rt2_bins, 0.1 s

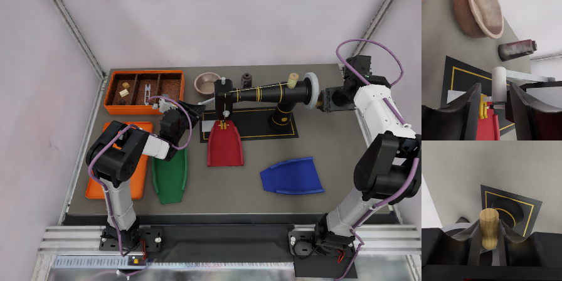R 444 -343 153, 46 -11 -88, -89 -5 -46, 20. L 469 95 88, 93 -31 -21, 4 -48 88, 37. Camera -100 10 858, 49 4 -87, 2 -100 -4

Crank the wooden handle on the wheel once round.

0 146 129 137 129 119 127 236 128 126 129 126 127 128 151
